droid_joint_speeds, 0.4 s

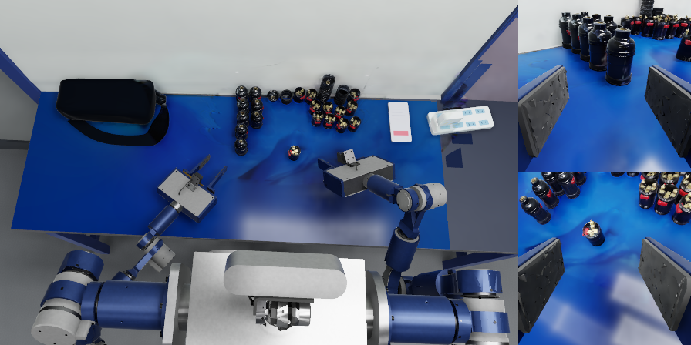R joints -90 95 90 -139 20 104 -10, 401 -153 177, 53 41 -74, 40 -89 -20, 54. L joints -58 -80 121 -107 28 -1 -20, 412 176 57, 81 -54 -23, -55 -83 2, 56. Camera 1 37 1297, 30 0 -95, 5 -100 1

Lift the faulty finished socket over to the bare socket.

[0.07, 0.06, -0.06, 0.10, -0.03, 0.04, 0.02, 0.37, -0.06, -0.04, 0.01, 0.11, 0.00, -0.05, 0.02, 0.37]
